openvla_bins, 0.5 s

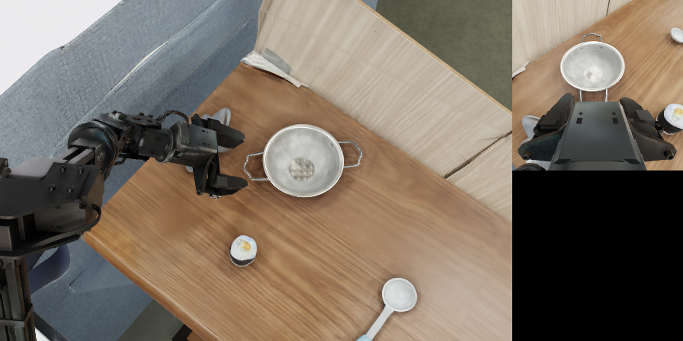R -26 -10 827, 79 18 59, 10 90 -42, 54. Camera 803, 0 -42 -91

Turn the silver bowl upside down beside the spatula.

128 128 129 128 129 127 246
